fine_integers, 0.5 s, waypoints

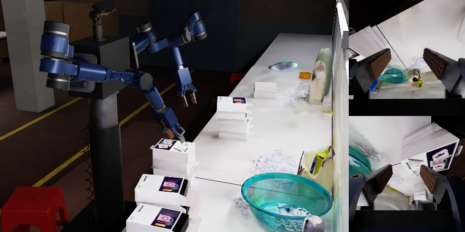R 415 -207 276, 22 47 -86, -91 42 -1, 55. L 351 170 303, 35 -13 -93, 35 94 0, 61. Camera 934 -1679 946, -32 88 -34, 94 34 0
41461,-20701,27615,-14347,22336,3889,5465,35114,17041,30265,4843,27178,-923,6095

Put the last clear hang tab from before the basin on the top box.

40186,-24902,30812,-14122,22240,3975,5554,35114,17049,30263,4834,27171,-934,5939
